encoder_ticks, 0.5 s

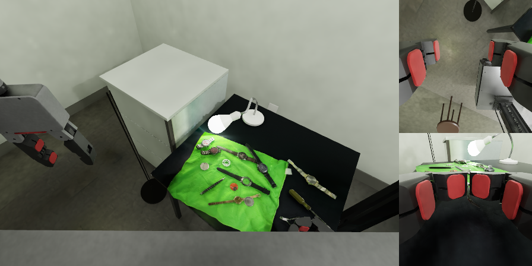R joints 68 -41 22 61 -138 -78 -10, 325 -315 37, 81 57 -16, 58 -82 -1, 2. L joints -149 -61 126 -113 -71 132 -66, 470 431 226, 4 -1 -100, 1 -100 1, 106. Torso joints 474. Base. Camera 136 0 760, 64 1 -77, 1 -100 -1
2818,1577,2297,2740,473,1162,1936,2,354,1357,3481,762,1235,3545,1298,106,474,0,0,2048

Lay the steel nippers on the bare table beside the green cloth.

2774,1545,2301,2701,491,1110,1916,0,354,1357,3481,762,1235,3545,1298,106,474,0,0,2048
